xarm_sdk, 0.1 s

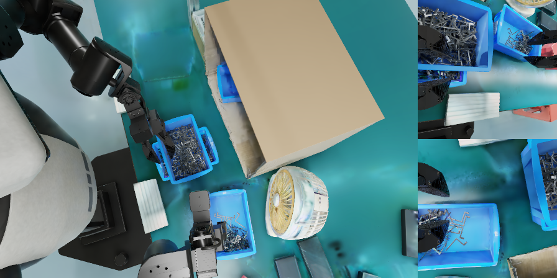R 314 -198 96, 12 16 -98, 98 -19 9, 39. L 238 39 121, 8 -61 -79, -100 -6 -6, 33. Camera 321 -160 952, 8 25 -96, 95 -31 0
right.set_servo_cartesian([314.4, -198.1, 96.3, 174.7, -10.1, 79.9])
right.set_gripper_position(357)
left.set_servo_cartesian([238.3, 39.3, 121.0, -176.0, -37.5, -89.0])
left.set_gripper_position(301)

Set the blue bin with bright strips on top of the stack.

right.set_servo_cartesian([314.1, -199.0, 84.2, 174.9, -10.0, 79.6])
right.set_gripper_position(355)
left.set_servo_cartesian([247.6, 42.7, 142.5, -175.5, -38.0, -88.3])
